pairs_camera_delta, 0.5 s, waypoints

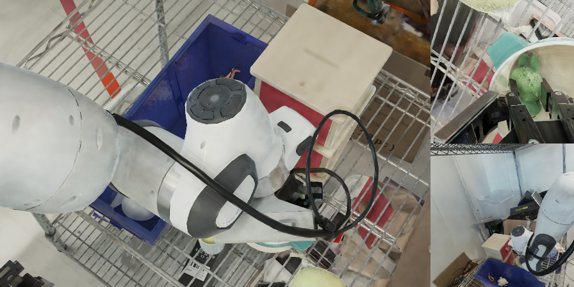R 118 113 952, 34 47 81, -94 10 33, 29. Camera 917, 0 -47 -88

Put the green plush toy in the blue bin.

position x=-2 y=+0 z=+1 rotation rx=+0.2 ry=+0.1 rz=+0.2 grip=-28
